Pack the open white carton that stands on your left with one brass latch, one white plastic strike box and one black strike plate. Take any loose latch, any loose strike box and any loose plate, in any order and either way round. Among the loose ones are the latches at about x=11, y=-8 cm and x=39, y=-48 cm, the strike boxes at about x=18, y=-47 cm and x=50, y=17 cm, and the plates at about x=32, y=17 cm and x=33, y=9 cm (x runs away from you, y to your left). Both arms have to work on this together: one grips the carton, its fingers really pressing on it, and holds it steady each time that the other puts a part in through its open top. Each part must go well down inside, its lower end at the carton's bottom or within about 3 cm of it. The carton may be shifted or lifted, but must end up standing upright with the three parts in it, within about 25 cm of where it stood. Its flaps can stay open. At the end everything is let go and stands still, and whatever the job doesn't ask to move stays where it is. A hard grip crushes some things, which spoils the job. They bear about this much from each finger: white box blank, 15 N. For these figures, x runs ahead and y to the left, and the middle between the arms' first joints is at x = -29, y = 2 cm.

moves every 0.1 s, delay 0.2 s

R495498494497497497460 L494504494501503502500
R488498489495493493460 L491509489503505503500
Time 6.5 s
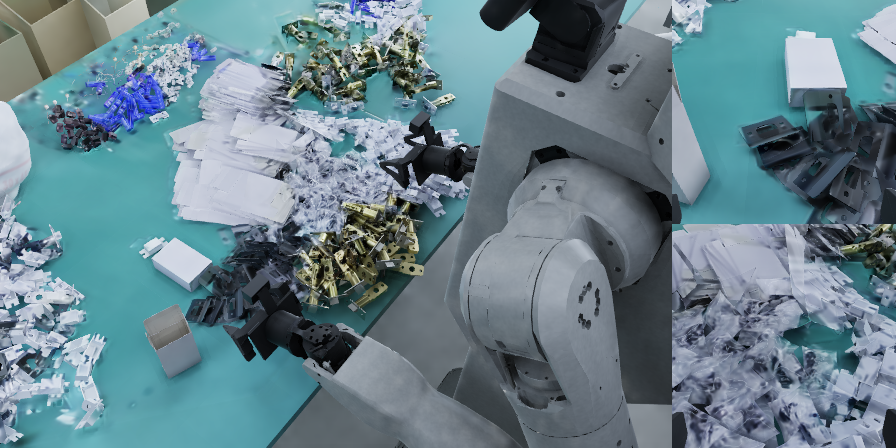C552 R529744492427536558562497579089e651731390 L456747394429540558563497578089e583730299

R481493483493489490460 L479518474505509505500
R474489480491487489481 L473524467506513507500
R474487481492488490500 L471527462505513508500
R476488484493489491500 L473527464505512507500
R481491488495491492500 L477523471505512506500
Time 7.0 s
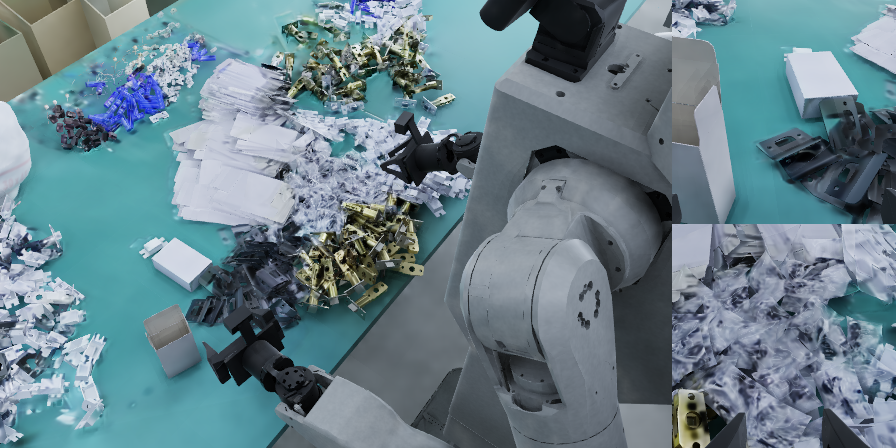C552 R524743484428556542551500586034e650733398 L447752385436528572574496567089e575730290

R485493491496492494500 L477522473505511506500
R489495493497492492500e535476626 L477519481505509506500
R489497490496491490500e528468635 L477520487504507505500
R486497486494489488500e519459646 L484517500502504502500
R486497484493489486500e508455646 L489513510
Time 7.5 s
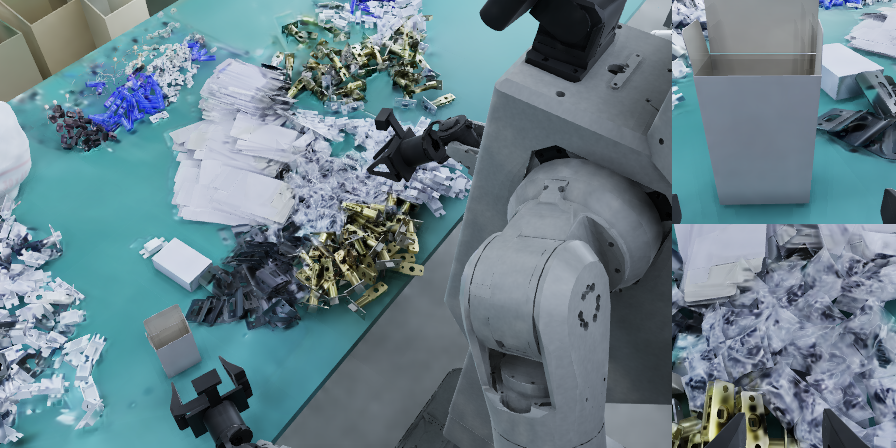C552 R517740478428564529541505591034e651734419 L435763371449515585585500552089e560729281

R486499483492488485500e499452642 L498507511
R487501482491488483500e490450635 L502504508
R488502482492488483500e482450624 L502503502
R488502483492489483500e475452612 L503503499
R488504483492490483500e469457596 L503503500
